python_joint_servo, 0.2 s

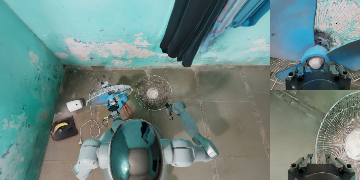R joints -65 44 8 94 -51 8 -56, 363 -306 99, 22 16 -96, 86 43 27, 28. L joints 83 -68 2 -127 -30 19 -66, 383 204 335, 82 31 -49, 36 -93 0, 48. Camera 69 3 1450, 34 0 -94, -1 -100 0
right.servo_j([-1.126, 0.769, 0.148, 1.643, -0.887, 0.132, -0.977])
right.gripper.move(0.028)
left.servo_j([1.455, -1.192, 0.043, -2.217, -0.526, 0.330, -1.145])
left.gripper.move(0.048)

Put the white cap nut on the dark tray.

right.servo_j([-1.118, 0.777, 0.139, 1.621, -0.897, 0.146, -0.966])
left.servo_j([1.455, -1.192, 0.042, -2.217, -0.526, 0.333, -1.144])
left.gripper.move(0.043)
